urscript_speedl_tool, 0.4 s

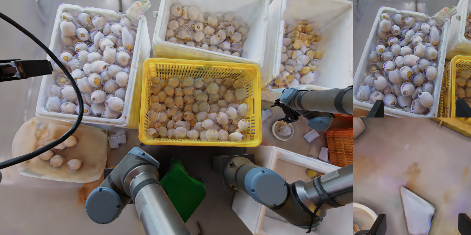R 641 946 143, -27 96 -10, -44 -3 90, 88. L -307 350 149, -4 88 47, 100 -1 10, 88. Camera 1071, 4 99 12, 100 -4 0

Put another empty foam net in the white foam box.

speedl(in_tool([-0.009, 0.005, 0.033, 0.02, 0.00, -0.02]), a=5) # right
rq_move(0) # right
speedl(in_tool([0.000, 0.000, 0.000, 0.00, 0.00, 0.00]), a=5) # left
rq_move(0) # left
